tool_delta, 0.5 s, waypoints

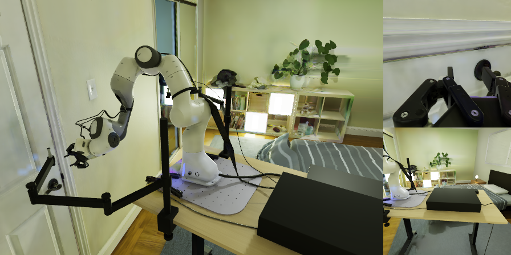R -637 645 1120, -82 49 30, 46 87 -16, 46. Camera 708, 0 38 93, 100 0 0

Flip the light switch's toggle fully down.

R676360435523525509499
